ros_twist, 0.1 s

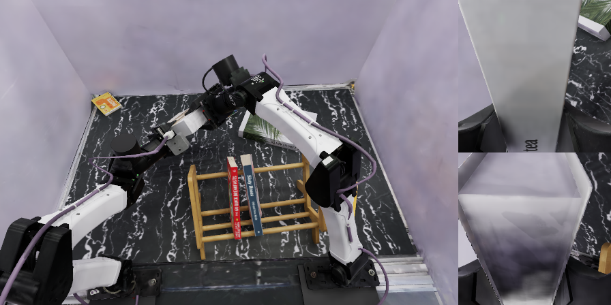R 390 91 252, 35 62 -70, -50 -51 -70, 41. L 381 144 220, 74 -67 -5, -51 -51 -70, 41. Camera -119 4 830, 56 -1 -83, -4 -100 -2

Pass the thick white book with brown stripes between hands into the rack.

right_twist: {linear: {x: 0.000, y: 0.000, z: 0.000}, angular: {x: 0.00, y: 0.00, z: 0.00}}
right_gripper: {position: 0.072}
left_twist: {linear: {x: 0.000, y: 0.000, z: 0.011}, angular: {x: 0.00, y: 0.00, z: 0.00}}
left_gripper: {position: 0.032}
